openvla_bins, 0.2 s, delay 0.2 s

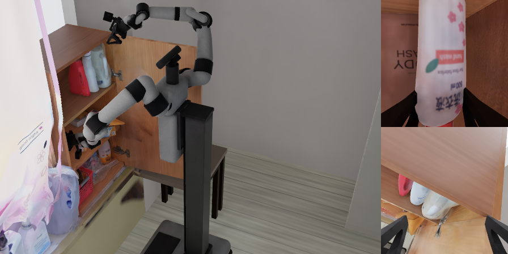R -397 -451 2347, -73 35 58, 6 -82 57, 89. L -691 86 2432, -93 20 31, -15 56 -82, 45. Camera 1545, 0 -83 -56

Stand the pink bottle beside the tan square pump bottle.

128 128 128 128 128 128 252 128 128 128 128 128 128 197
